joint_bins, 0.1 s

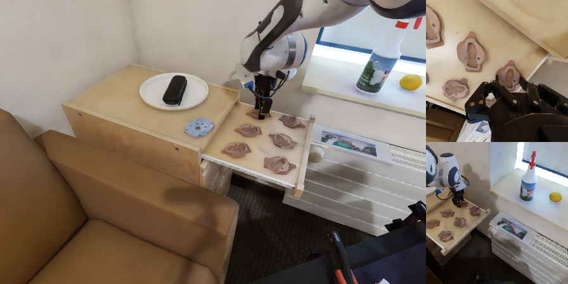R joints 14 63 -12 -77 16 139 94, 712 55 -28, 1 -2 -100, 99 -17 1, 62. Camera 45 432 492, 70 -21 -68, -24 -97 5

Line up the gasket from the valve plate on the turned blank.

128 128 128 128 128 128 129 219
